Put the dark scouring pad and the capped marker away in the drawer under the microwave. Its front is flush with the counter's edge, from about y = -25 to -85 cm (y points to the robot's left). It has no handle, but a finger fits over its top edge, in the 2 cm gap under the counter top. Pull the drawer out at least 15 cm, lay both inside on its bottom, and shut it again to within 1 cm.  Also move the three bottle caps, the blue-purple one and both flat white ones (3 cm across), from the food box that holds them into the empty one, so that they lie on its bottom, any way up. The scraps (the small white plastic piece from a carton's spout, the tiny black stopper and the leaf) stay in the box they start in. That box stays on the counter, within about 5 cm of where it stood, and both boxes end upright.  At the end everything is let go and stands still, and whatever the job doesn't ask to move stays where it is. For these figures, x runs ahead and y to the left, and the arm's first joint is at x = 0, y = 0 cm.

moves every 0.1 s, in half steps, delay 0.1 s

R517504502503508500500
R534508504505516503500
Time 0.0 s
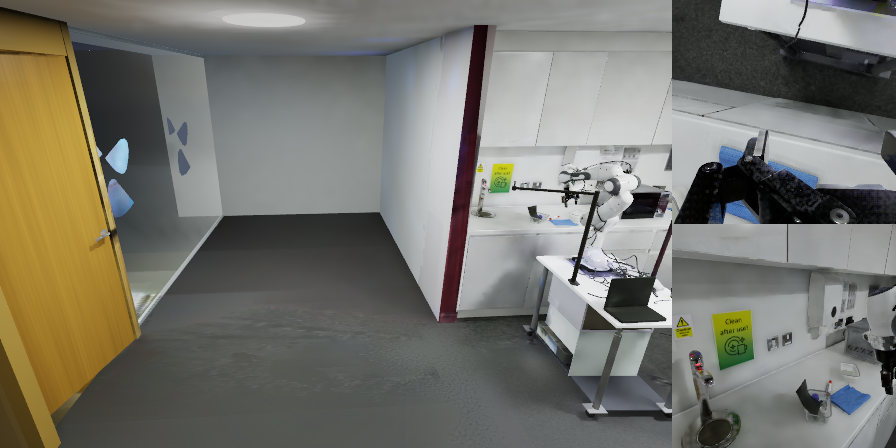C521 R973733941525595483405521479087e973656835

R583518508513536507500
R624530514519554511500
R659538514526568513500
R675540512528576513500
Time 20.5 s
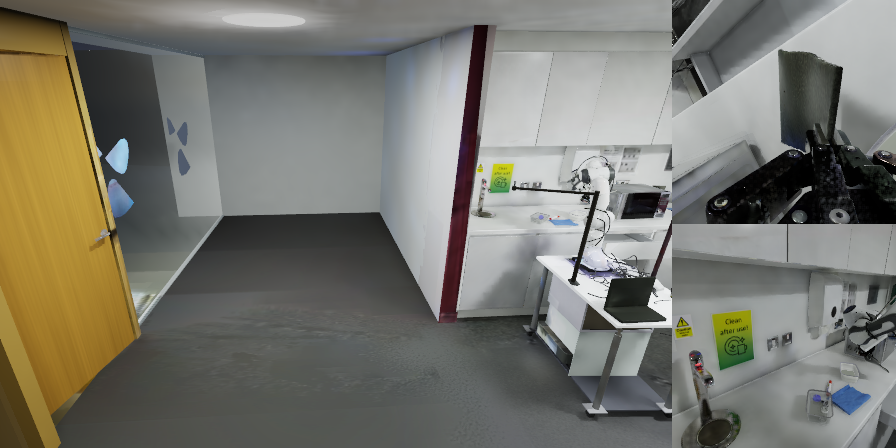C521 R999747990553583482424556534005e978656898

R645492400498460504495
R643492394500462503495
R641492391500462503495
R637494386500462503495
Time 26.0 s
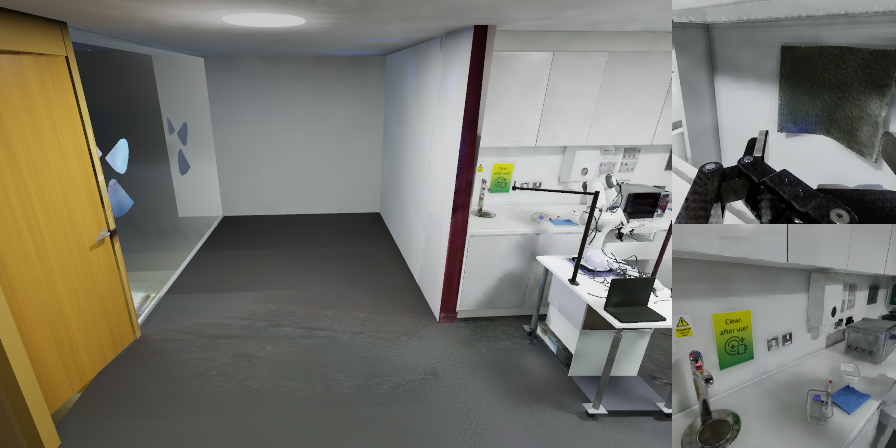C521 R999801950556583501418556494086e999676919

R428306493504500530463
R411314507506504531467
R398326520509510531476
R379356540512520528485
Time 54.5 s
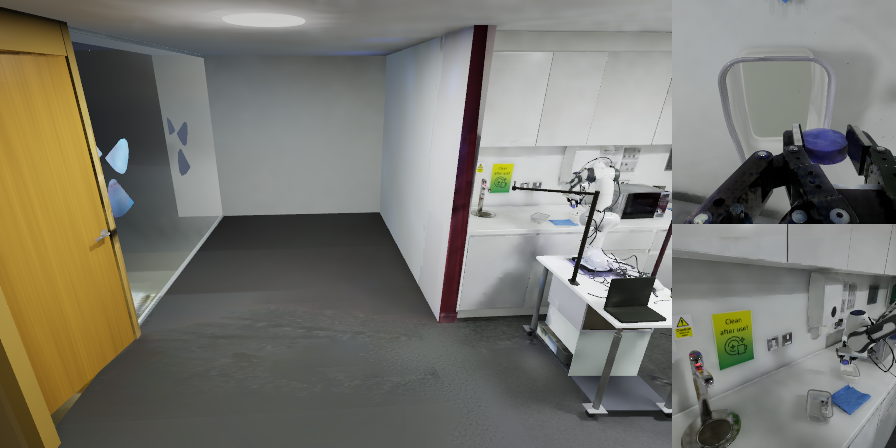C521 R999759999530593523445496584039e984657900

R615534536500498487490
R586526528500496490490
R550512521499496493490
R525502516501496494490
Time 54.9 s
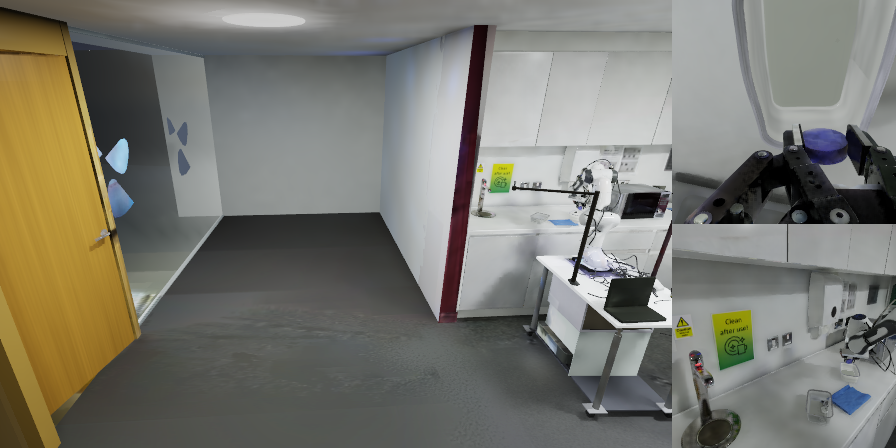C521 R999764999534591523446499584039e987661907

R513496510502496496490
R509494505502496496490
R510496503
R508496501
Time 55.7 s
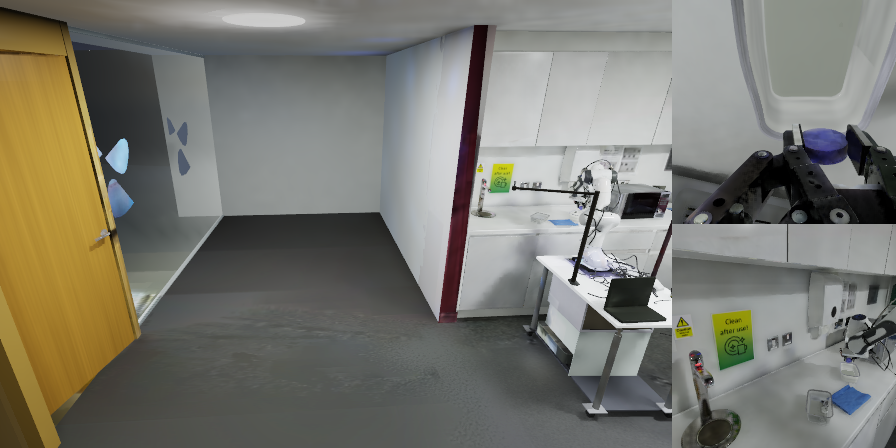C521 R999763999534591524445499583039e988662909

hold
hold
hold
hold
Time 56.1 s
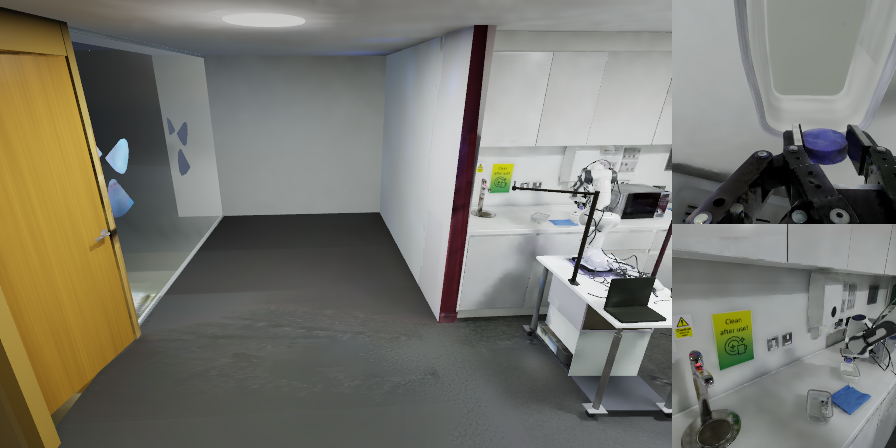C521 R999764999535590524444499583039e988663909

hold
R502512499500498500490
R502526499
R504548499500494500490
R506568498498494501490
R506570495498494501490
R505566496
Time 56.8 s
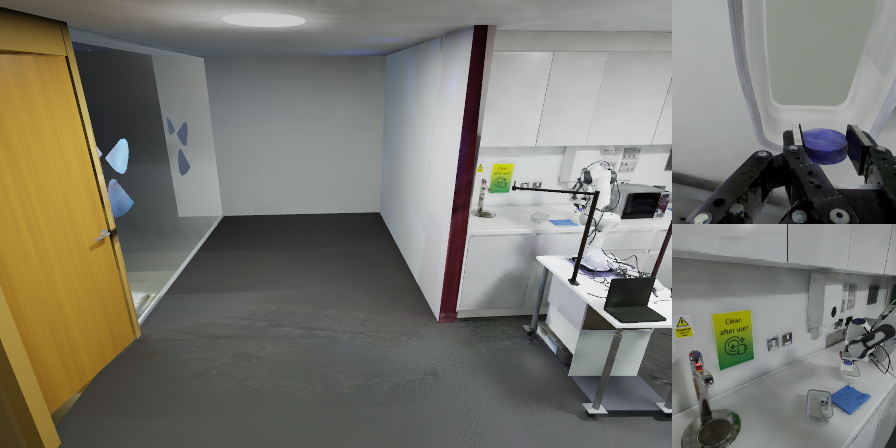C521 R999771999535591525442500582039e989664912

R505550496
R503538498
R502520496
R502508496
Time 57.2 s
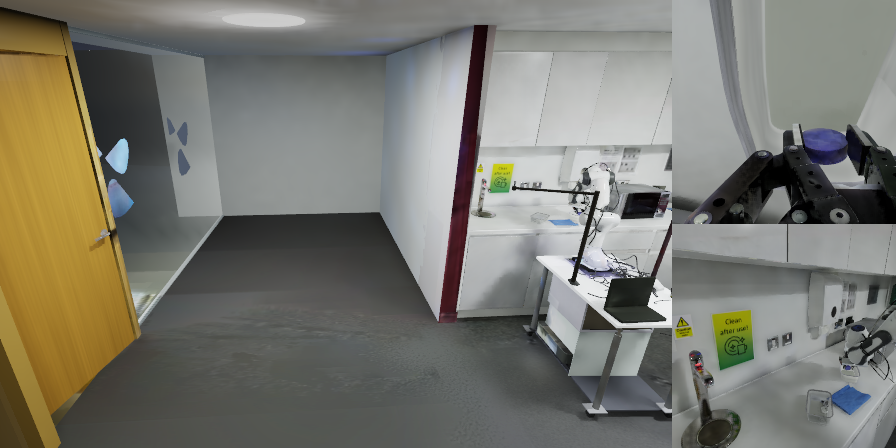C521 R999779999534591525441500581039e990667915

R501500494
R501498494
R501498494501500502514
R501496494501500502508
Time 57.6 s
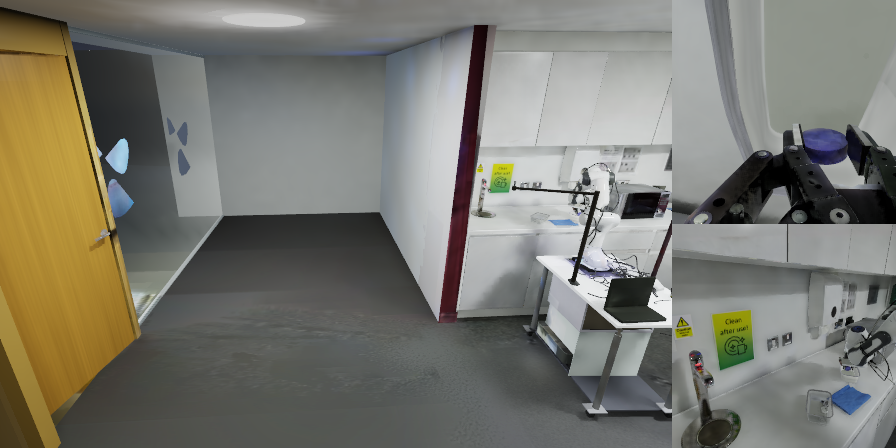C521 R999779999534591525441500581039e990667916

R501496494500500500508
R498498494
R496498495
R496498495
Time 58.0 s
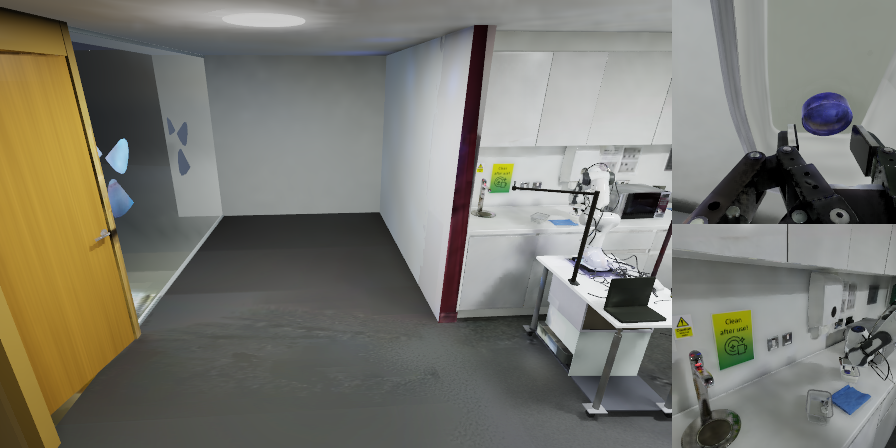C521 R999779999534591525441500581046e990667915

R496496495
R498496497
R496496498
R497496500
hold
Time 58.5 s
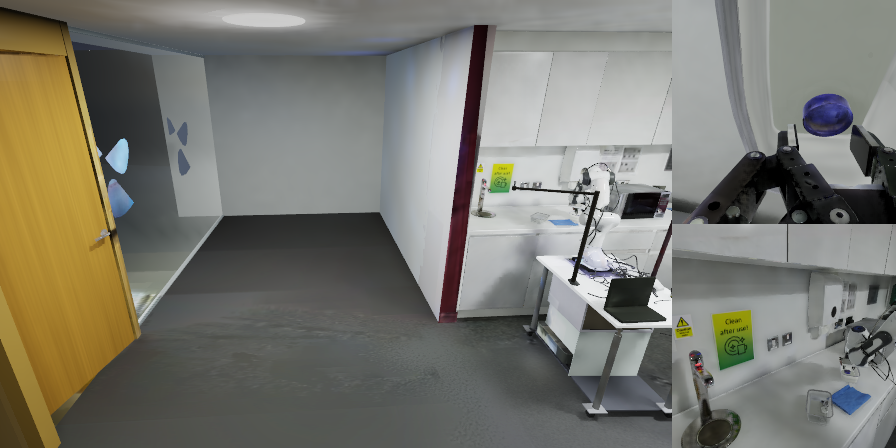C521 R999779999534590525441500581046e990667915

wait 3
R502484499
R500466500
R496426498
R491394495
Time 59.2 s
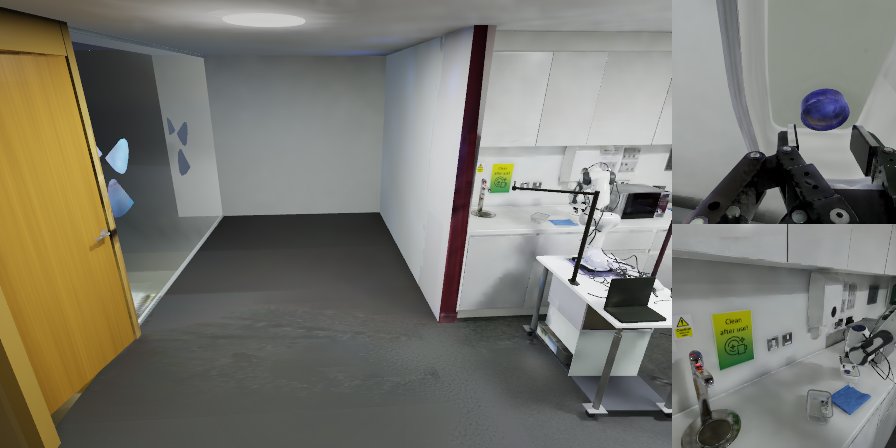C521 R999775999534590527441499581046e989665913

R461396483494500505500
R432412475491500507500
R385450461487500513500
R348482450482498516500
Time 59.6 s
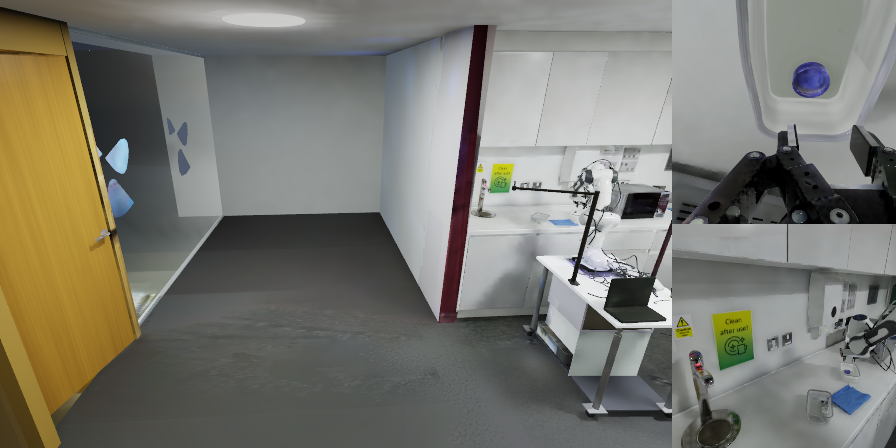C521 R999760999533591525440500580046e986660905

R325502440482500519471
R314508436482504522471
R316508432483506521475
R317504431483506521484
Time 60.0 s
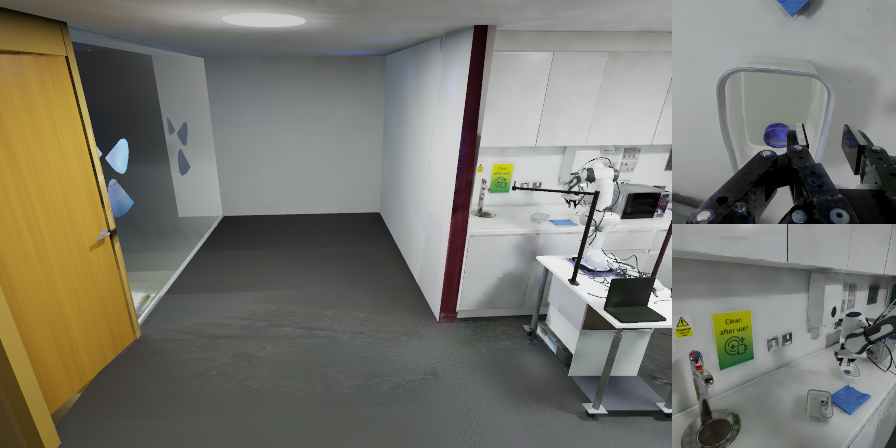C521 R999761999525595518438502578025e981656897

R320502431483506521493
R321502433483506521500
R323500434482508519500
R323500434482508519500
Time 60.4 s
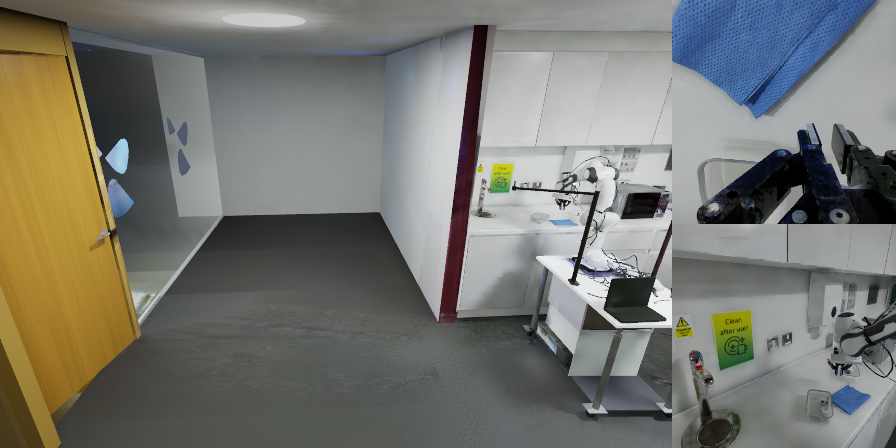C521 R993762999517598510436503577018e977653891

R322500437482508519500
R321502438482508519500
R322508440484508518500
R323512441485508517500
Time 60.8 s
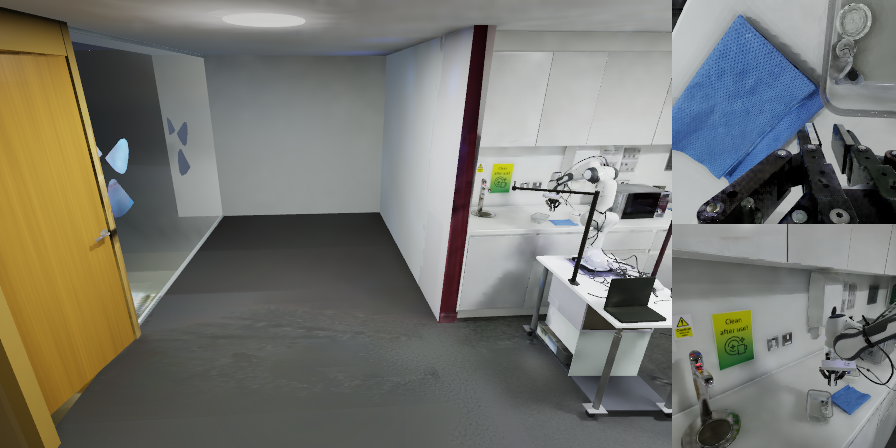C521 R966762998509600502436504577018e973652887

R338520444488508514500
R352524449490508510500
R391522462492508509500
R420518474495508507500
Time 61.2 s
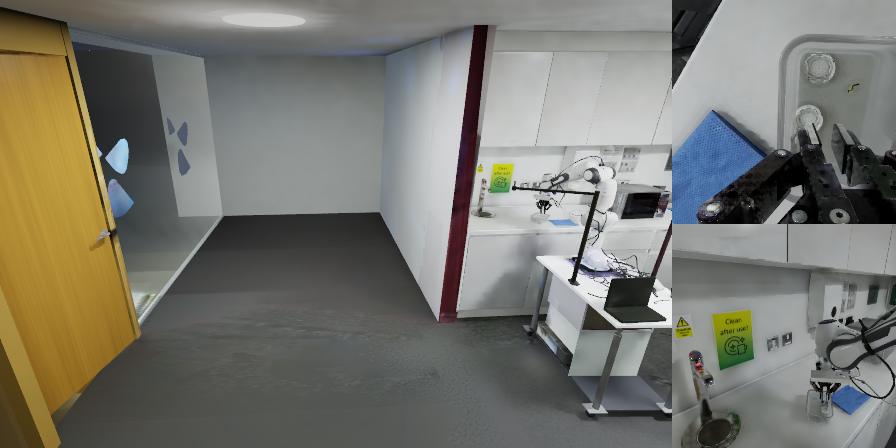C521 R944765990506600498435505576018e970652886

R453512489495510507500
R473508498497510505500
R480506503497510505500
R482506504497510505500
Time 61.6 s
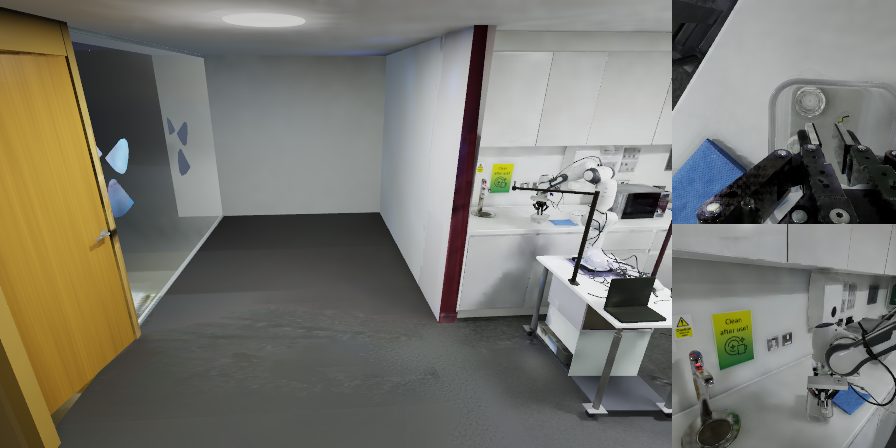C521 R940766989505600498435505576018e969652886

R482506504497508505500
R482506504497508505500
R484504505498506504500
R488502507
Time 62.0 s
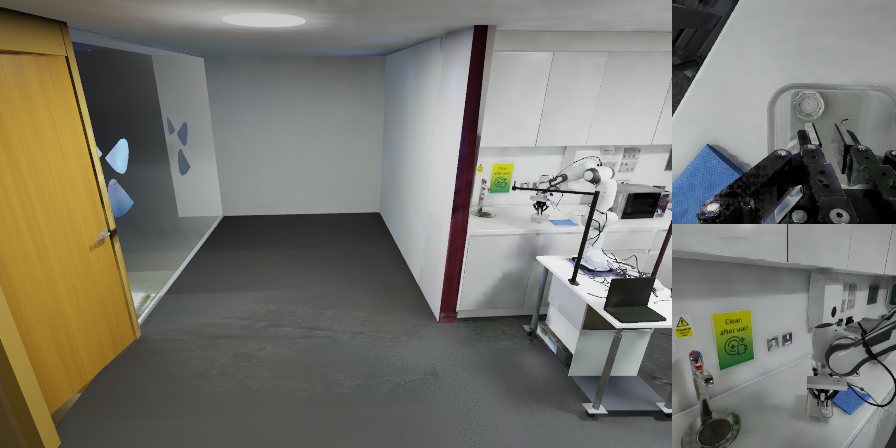C521 R939767988504600497437505578018e969652887

R492500509
R497498510
R501498507
R501498504
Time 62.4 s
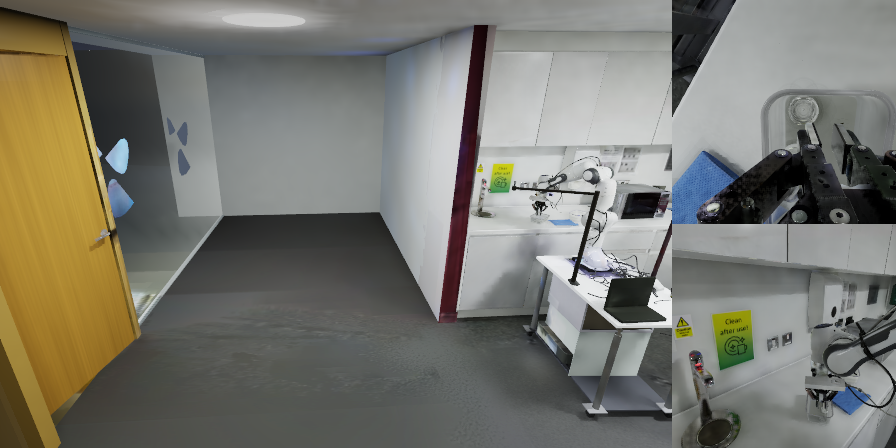C521 R938767989503600497438505578018e969653888

hold
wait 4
R502516496500494500500
R502532496500488500500
R502552496500486500500
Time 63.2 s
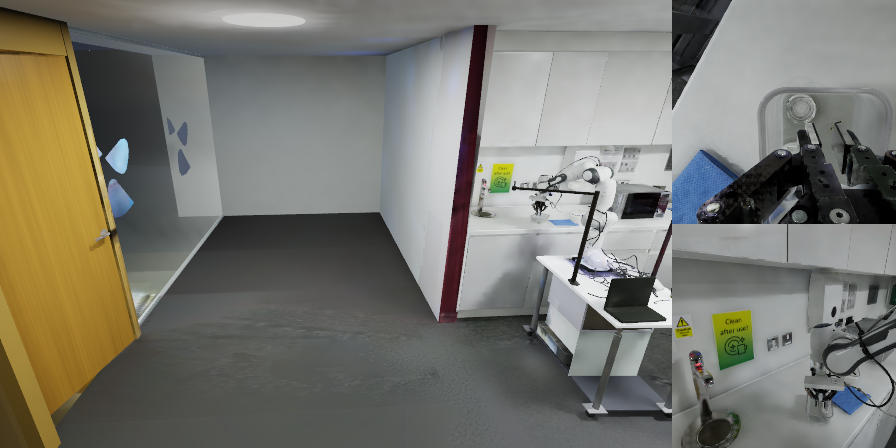C521 R937768989503600496438505578018e968653889

R500566497500486500500
R502564499503488500500
R503556500503490500500
R506536501504492499500
